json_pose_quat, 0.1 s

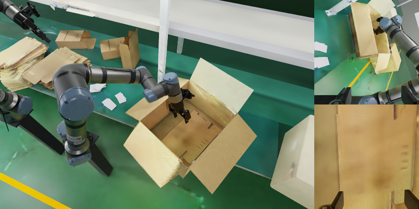R 324 -839 143, -15 -34 -93, -36 -85 38, 87. L 326 -23 495, -12 -87 -47, -37 -41 84, 75. Camera -237 -911 1115, 52 22 -83, 38 -92 0
{"right": {"position": [0.324, -0.839, 0.143], "rotation": [0.187, 0.962, -0.194, -0.041], "gripper": 0.087}, "left": {"position": [0.326, -0.023, 0.495], "rotation": [0.510, 0.837, -0.191, 0.048], "gripper": 0.075}}

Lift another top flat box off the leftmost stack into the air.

{"right": {"position": [0.322, -0.833, 0.223], "rotation": [0.189, 0.962, -0.196, -0.039], "gripper": 0.088}, "left": {"rotation": [0.510, 0.837, -0.191, 0.049]}}
